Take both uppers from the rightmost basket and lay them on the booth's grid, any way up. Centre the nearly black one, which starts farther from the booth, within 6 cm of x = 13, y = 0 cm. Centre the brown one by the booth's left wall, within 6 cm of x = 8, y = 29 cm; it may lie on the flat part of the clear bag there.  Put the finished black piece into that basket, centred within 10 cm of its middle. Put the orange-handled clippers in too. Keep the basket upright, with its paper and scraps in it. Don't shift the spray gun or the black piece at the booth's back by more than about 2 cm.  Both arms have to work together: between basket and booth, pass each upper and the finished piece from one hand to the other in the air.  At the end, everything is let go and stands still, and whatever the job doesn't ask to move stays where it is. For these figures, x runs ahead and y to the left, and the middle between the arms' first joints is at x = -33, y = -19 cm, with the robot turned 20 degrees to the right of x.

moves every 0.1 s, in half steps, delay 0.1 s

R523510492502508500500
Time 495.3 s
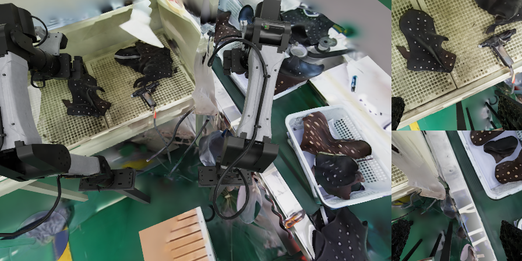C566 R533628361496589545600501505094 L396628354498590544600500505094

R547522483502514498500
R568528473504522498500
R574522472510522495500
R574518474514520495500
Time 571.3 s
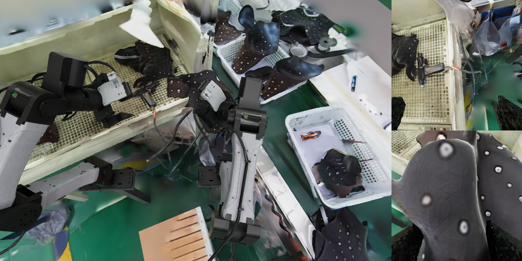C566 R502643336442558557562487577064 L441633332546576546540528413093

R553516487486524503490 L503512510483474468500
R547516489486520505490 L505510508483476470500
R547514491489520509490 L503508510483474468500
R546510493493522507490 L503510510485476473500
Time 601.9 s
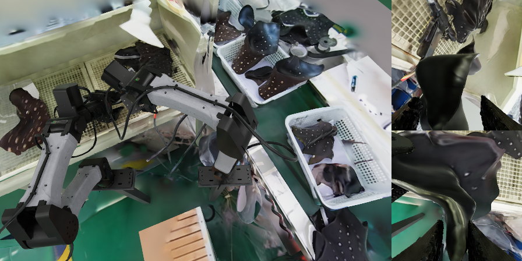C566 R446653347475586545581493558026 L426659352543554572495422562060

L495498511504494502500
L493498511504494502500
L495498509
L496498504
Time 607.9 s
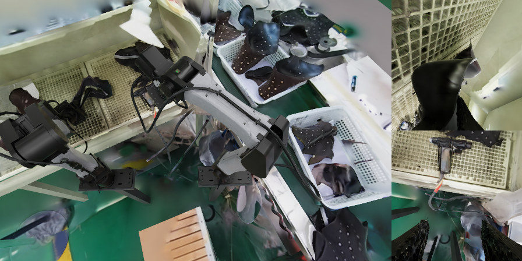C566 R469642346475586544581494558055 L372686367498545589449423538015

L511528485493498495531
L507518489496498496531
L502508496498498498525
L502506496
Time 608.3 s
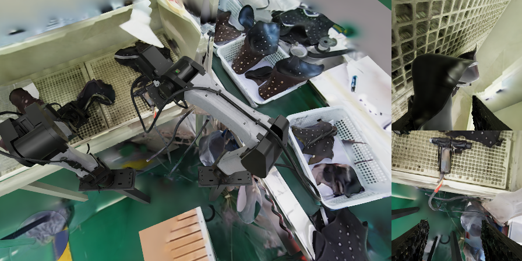C566 R469642346475586544581494558055 L373688365498547588447425539044

L504508496
L504508496
L502508496
L502506498
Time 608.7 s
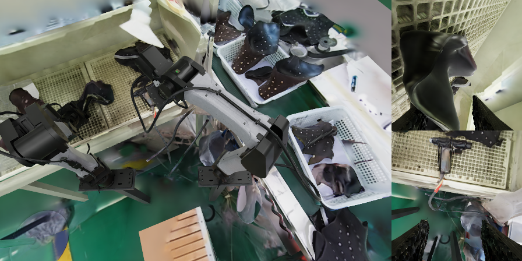C566 R469642346475586544581494558055 L373689365498547588447425539045

L502492482
L503478466
L505462449
L512450444
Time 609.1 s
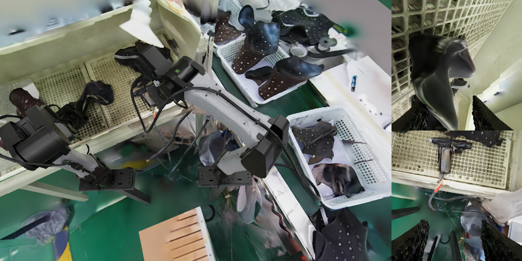C566 R469642346475586544581494558055 L372687362495548588445425537045

L523444445498510496500
L531444449495514492500
L532432461493516491500
L528416475495516492500
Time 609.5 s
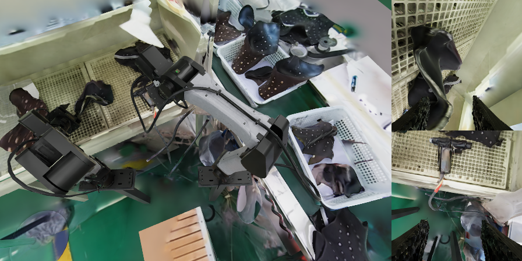C566 R469642346475586544581494558055 L370677354491547588446424535045

L528424483497514494500
L530432483497514492500
L530442483497512490500
L525440485499512494500
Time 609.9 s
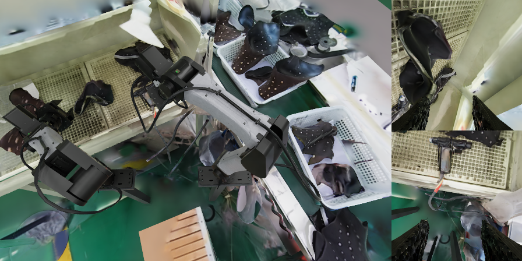C566 R469643346475586544581494558055 L371666351493548588446425537045

L523440488502512496500
L523452492502512498500
L523456494502512498500
L522458496502510500500
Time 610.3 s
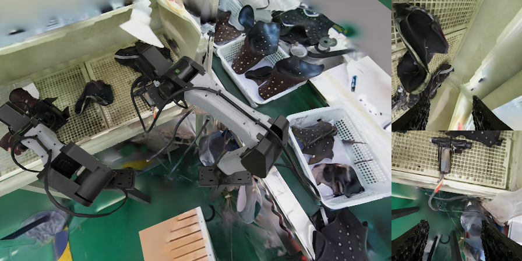C566 R469643346475586544581494558055 L371661349494549587444426538045

L520454496504510502500
L518454496506510501500
L518454496506510501500
L518454496506510501500
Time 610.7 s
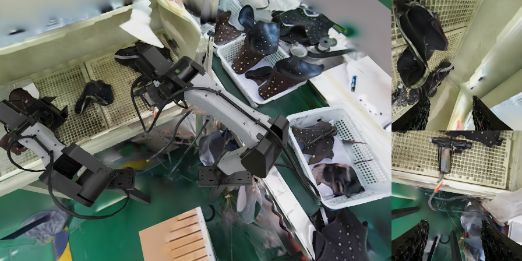C566 R469643346475586544581494558055 L371658349495550586443427539045

L518454498506510503500
L518460498506510503500
L518466500506510503500
L518470500504510504500
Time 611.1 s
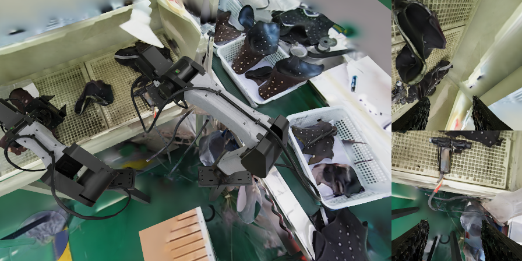C566 R469643346475586544581493558055 L372656348495550586443427539045

L516468500506510503500
L516468500506510503500
L514472501506508503500
L510484501504506502500
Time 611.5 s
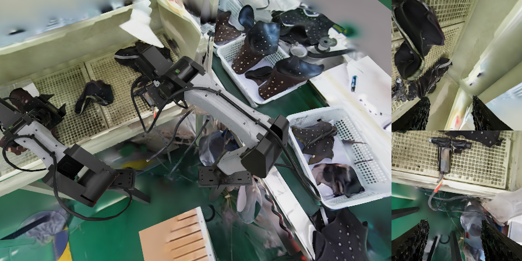C566 R469643346475586544581493558055 L373653348497549587445426539045

L506496499
hold
hold
hold
